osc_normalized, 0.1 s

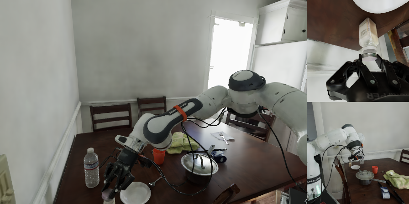R 600 290 124, -1 72 -69, -100 -2 0, 43. Camera 179 566 581, 61 -77 -22, -78 -62 3

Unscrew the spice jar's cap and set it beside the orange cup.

[0.003, 0.001, 0.021, 0.000, 0.000, 0.000, 0.93]
